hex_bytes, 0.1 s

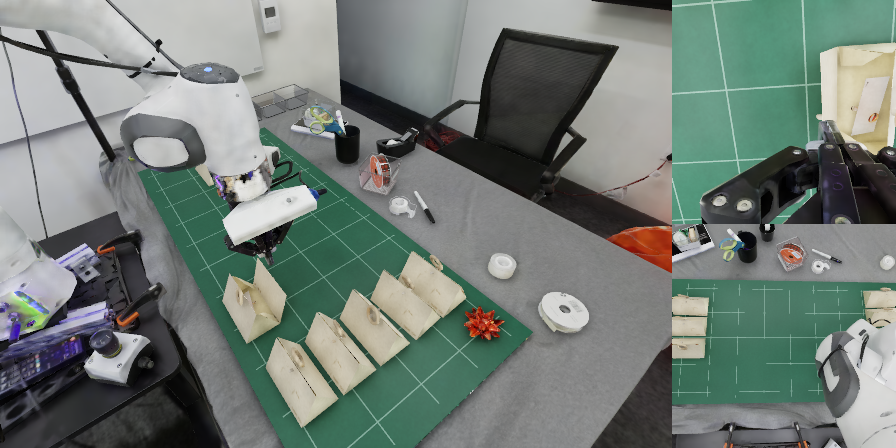R -155 486 443, 4 100 -1, -86 3 -51, 0. Camera 627, -4 68 74, 100 5 0

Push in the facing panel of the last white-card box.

8007FB88A7F4805809FFE
